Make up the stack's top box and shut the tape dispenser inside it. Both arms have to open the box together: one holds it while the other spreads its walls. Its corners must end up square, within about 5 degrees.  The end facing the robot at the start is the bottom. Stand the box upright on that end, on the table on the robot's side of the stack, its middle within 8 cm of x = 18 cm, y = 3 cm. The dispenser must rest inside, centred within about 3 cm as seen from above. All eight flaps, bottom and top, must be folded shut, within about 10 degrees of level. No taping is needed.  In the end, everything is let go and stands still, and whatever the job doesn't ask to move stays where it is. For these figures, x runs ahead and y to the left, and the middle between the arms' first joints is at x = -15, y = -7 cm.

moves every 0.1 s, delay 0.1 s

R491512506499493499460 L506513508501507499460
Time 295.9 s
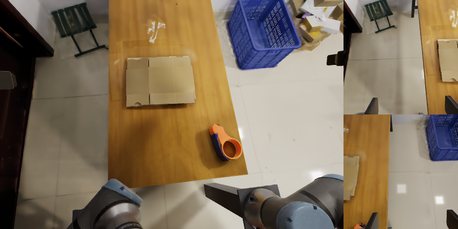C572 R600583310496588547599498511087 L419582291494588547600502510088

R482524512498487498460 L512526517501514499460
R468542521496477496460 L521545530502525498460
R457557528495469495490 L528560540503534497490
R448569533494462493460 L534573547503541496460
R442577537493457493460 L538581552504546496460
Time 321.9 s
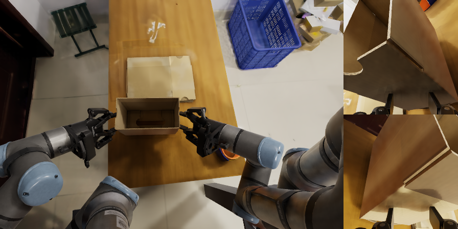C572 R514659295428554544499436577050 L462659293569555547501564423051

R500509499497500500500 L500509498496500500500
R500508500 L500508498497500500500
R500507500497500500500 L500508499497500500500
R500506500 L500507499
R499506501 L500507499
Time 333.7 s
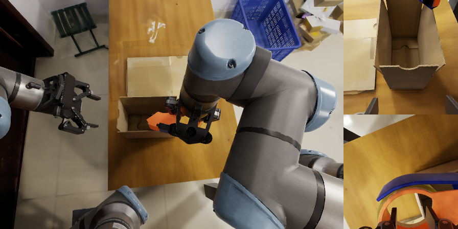C572 R512627288500600500402500518042 L450641294558582502503500400088

R435505526500478500540
R444504523501481501540
R460503516501487501540
R474501510501492501540
R485500506500495500540
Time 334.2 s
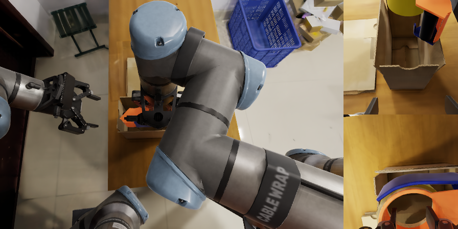C572 R496629295500600500400500499042 L450641294558582502503500400088

R492500503500498500540
R496499501500499500540
R498499500500499500540
R499499500500500500540
R499499500500500500540
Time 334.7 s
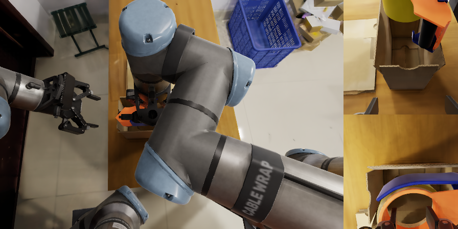C572 R494629296500600500400500496042 L450641294558582502503500400088

R500500500500500500540
R500500500500500500540
R500500500500500500540
R499506499500501500540
R498512498500501500540
R498518498500501500540
R499523499500501500540
R500525499500501500540
R500527500500501500540
R501527500500500500540
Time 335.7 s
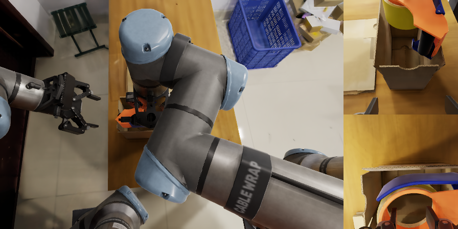C572 R493634295500600500400500497042 L450641294558582502503500400088

R501528500500500500540
R501528500500500500540
R501528500500500500540
R501528500500500500540
R501528500500500500540
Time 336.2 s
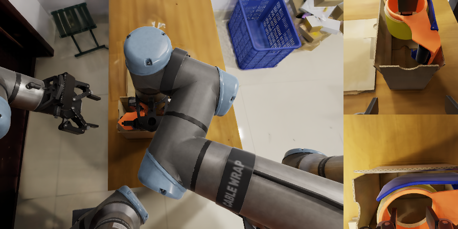C572 R493642295500600500400500497042 L450641294558582502503500400088

R501529500500500500540
R501531500500500500540
R501536500500500500540
R501540500500500500540
R501543500500500500540
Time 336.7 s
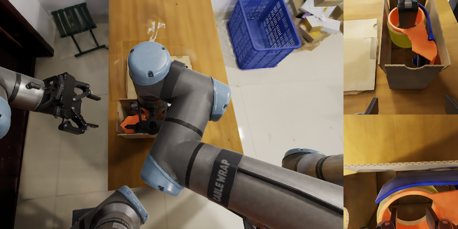C572 R493650295500600500400500497042 L450641294558582502503500400088

R501544500500500500540
R501545500500500500540
R501545500500500500540
R501544500500500500540
R501543500500500500540
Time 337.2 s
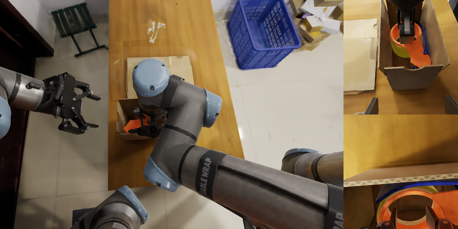C572 R493663295500600500400500497042 L450641294558582502503500400088

R501536500500500500540
R501530500500500500540
R502523500500500500540
R502518500500500500540
R502514500500500500540
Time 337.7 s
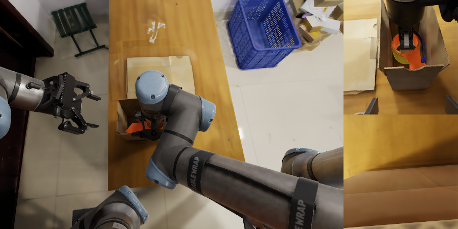C572 R493673295500600500400500497042 L450641294558582502503500400088

R501512500500500500540
R501509500500500500540
R501506500500500500540
R501504500500500499540
R501503500500500499540
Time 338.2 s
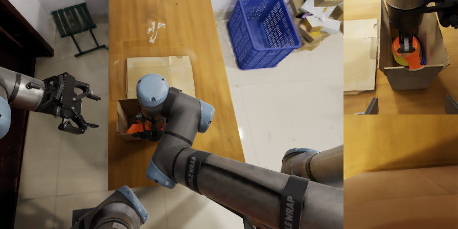C572 R493676295500600500400500497042 L450641294558582502503500400088

R501502500500500500540
R501501500500500500540
R501500500500500500540
R500500500500500500540
R501500500500500500460
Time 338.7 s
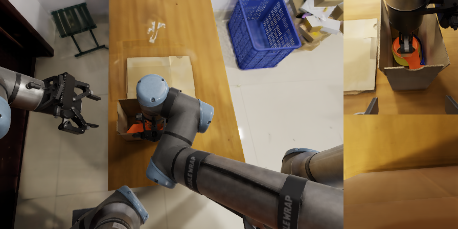C572 R493677295500600500400500497042 L450641294558582502503500400088

R500500500500500500460
R500500500500500500460
hold
hold
hold
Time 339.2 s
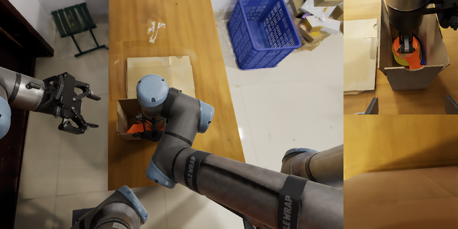C572 R493677295500600500400500497037 L450641294558582502503500400088

R500500500500500500468
R500500500500500500483
hold
hold
hold
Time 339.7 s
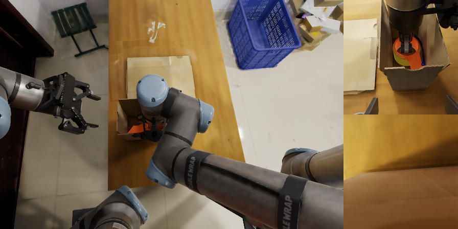C572 R493677295500600500400500497001 L450641294558582502503500400088

hold
hold
R500490500 L500500500500500500460
R500479500 L500500500500500500460
R500465500 L500500500500500500460
R499454500
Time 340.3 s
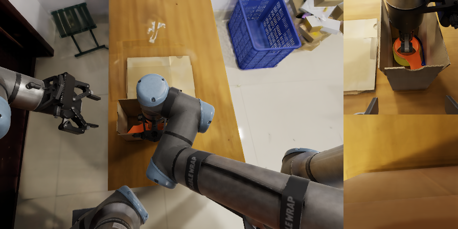C572 R493675295500600500400500497001 L450641294558582502503500400082

R499441500 L500500500500500500460
R500431500 L500500500500500500460
R500422500 L500500500500500500460
R500416500 L500500500500500500460
R503413500500500502500 L500500500500500500460
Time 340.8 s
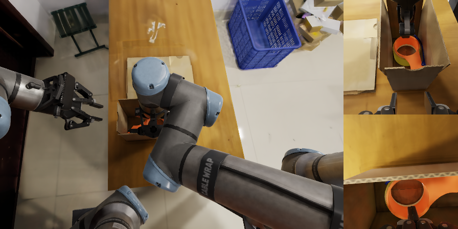C572 R493655295500600500400500497001 L450641294558582502503500400028

R507412500500500503500 L500500500500500500473
R526429500499499512500 L500500500500500500487
R545447501499498521500 L500500500500500500492
R562466501499498528500
R573480501499497533500
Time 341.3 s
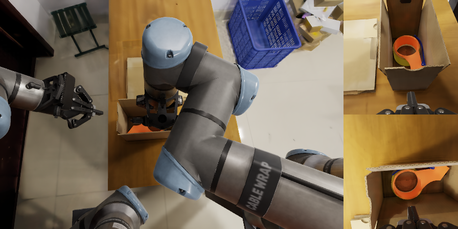C572 R500634296489599499401489497001 L450641294558582502503500400000

R570498500499497532500
R564511500499497529500
R546527499499498521500 L506507498500499500500
R530540499500499514500 L511514496
R510542499500500508500 L520519495500498500500
